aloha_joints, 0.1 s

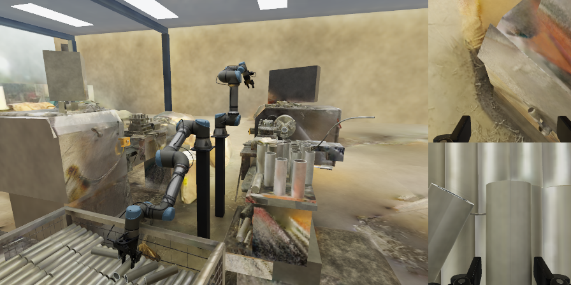R joints -178 -202 -10 -52 84 6, -133 -1144 469, -12 -14 -98, -99 9 11, 57. L joints -1 -91 -75 -85 71 40, 235 838 1406, 36 31 -88, 70 -71 3, 87. Camera 615 -2063 1384, -27 94 -22, 96 28 0
[-0.021, -1.584, -1.305, -1.484, 1.237, 0.699, 1.00, -3.108, -3.523, -0.172, -0.907, 1.461, 0.110, 0.65]

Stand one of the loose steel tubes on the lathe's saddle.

[-0.021, -1.584, -1.305, -1.484, 1.237, 0.699, 1.00, -3.108, -3.515, -0.187, -0.900, 1.460, 0.110, 0.18]
